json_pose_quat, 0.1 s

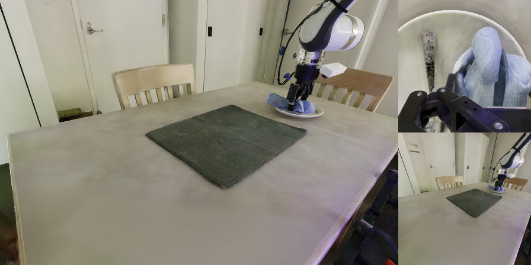R 538 -288 34, 0 0 -100, -2 100 0, 87. Camera 190 508 322, 67 -58 -47, -64 -77 4
{"arm": {"position": [0.538, -0.288, 0.034], "rotation": [0.000, -0.010, 1.000, 0.002], "gripper": 0.087}}

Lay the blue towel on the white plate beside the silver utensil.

{"arm": {"position": [0.538, -0.288, 0.037], "rotation": [0.000, -0.008, 1.000, -0.003], "gripper": 0.088}}
